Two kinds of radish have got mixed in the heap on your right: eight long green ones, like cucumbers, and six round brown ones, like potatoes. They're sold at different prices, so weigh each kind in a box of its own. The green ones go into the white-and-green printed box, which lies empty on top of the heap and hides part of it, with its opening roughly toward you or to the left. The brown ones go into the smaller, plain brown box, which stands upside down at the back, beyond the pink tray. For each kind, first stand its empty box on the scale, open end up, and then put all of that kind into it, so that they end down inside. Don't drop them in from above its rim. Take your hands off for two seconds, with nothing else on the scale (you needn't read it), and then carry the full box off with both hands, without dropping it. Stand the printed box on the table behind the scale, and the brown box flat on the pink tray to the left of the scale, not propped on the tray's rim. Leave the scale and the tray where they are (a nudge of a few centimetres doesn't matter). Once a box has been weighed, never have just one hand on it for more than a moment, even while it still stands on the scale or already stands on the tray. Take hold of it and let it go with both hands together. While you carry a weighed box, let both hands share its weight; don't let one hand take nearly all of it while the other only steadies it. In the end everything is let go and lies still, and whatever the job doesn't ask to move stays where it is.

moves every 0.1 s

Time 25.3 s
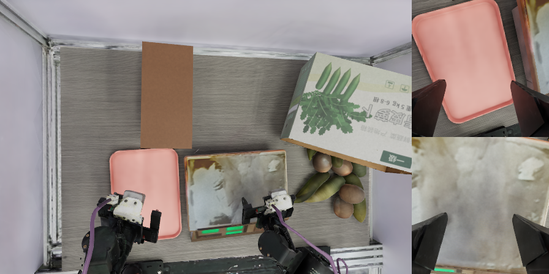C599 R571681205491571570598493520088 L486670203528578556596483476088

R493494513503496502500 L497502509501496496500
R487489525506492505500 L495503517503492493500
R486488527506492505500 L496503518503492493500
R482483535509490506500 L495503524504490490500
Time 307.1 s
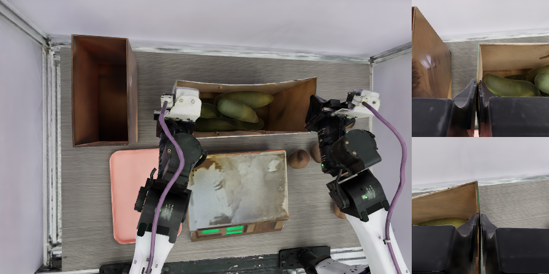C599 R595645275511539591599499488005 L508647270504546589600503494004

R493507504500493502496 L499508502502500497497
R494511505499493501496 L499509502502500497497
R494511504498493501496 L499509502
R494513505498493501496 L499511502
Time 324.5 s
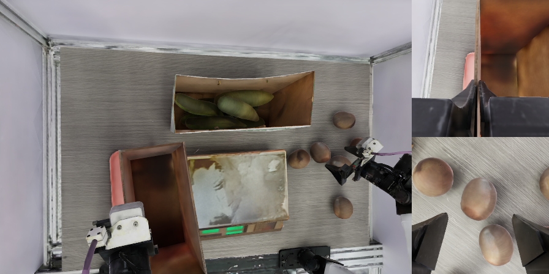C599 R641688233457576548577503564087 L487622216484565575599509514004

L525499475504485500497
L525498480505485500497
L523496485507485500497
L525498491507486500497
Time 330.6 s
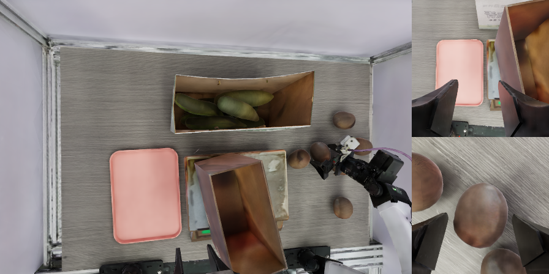C599 R638706234456575549577504564087 L514619197492562578600506506055

R500507502499500499495 L478496510491513493510
R501506502499500499495 L480495509492515492509
R501504502 L482493510494515491507
R501503502500500499493 L483495511495515492500
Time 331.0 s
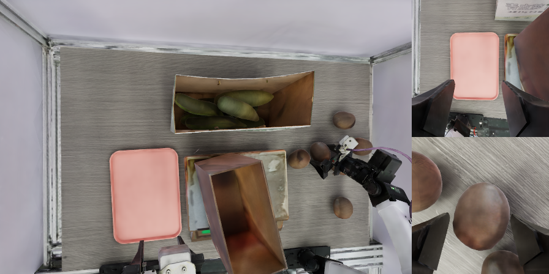C599 R638707234455576548577504564082 L498621201491571570600507505064

R501502502500500499493 L485495513496515492500
R501502502500500499495 L485494515498515492500
R501501502 L497491512501515492500
R501500502501500499460 L497491514502512492500
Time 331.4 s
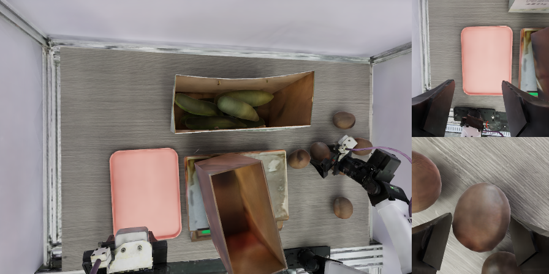C599 R638708234455576548577505564071 L486622204493576564600507503064

R501499502501500499460 L494493516503508493500
R501498502501500499460 L484495520502503493500
R501499502501500499460 L486494518503502493500
R501491501501500499460 L501492515505505493500
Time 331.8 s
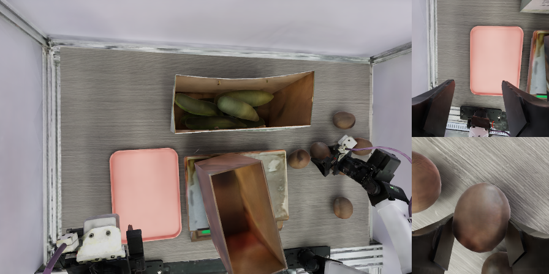C599 R638708234456576548577505564060 L476623207490579561599508507064

R502484501501500499460 L514491510506508493500
R502469500 L519489508507509493500
R503456500 L519489507507508493500
R502452501 L518489507507507493500
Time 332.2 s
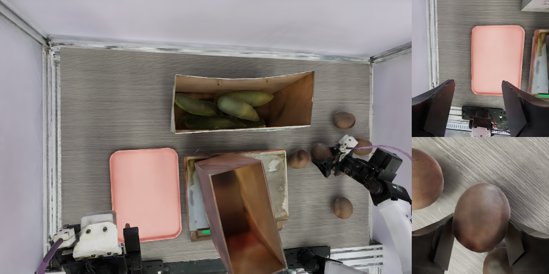C599 R639705233456578545577506564060 L476624207491579561600507505064

R502447503504500499490 L518489507507506493500
R502450501504500500490 L516489507507505493500
R501455499503500500490 L513489506506504495500
R501460499503500500490 L508491504505503496500
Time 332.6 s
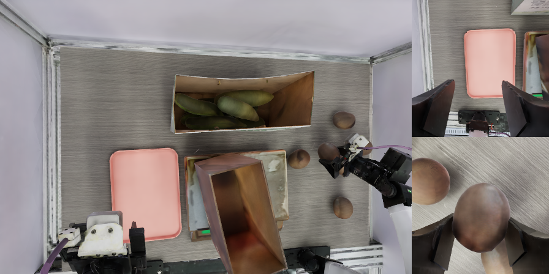C599 R639696234457578546577506563060 L479622209497577564600503501064

R501463499504500500490 L504493502504501498500
R501468499504500500490 L501497500
R501468500505500500490 L499500499
R502468502505500500490 L499502498
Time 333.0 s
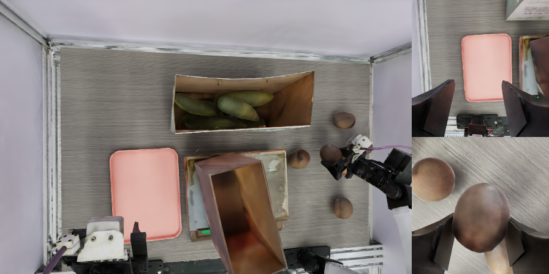C599 R639694233457578544577507563060 L480620209499575567600501500064

R502466503506500500490 L499503499
R503465504506500500490 L499503499
R503465503506500500490 L499504500
R502468502506499500490 L499504500
